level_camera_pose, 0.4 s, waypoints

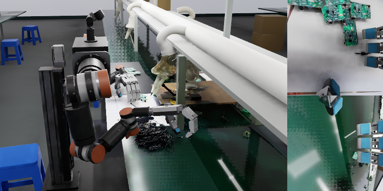R 185 679 1355, 21 94 -27, -58 34 74, 52, tips -100 -59 140, -108 -124 141, -83 -143 139, -56 -159 135. L -138 807 2172, -6 100 7, 79 9 -61, 78, tips -102 55 141, -119 147 144, -95 169 143, -59 171 138. Camera 838, 0 34 94, 100 0 0
R546670589521594473442534574052t500500500i500500500m500500500r500500500 L465702793494600507579509439078t500500500i500500500m500500500r500500500

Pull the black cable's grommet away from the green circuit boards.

R546670589521594473442534574054i500501500m500501500r500501500 L466701792494600507579509439079i500499500m501498500
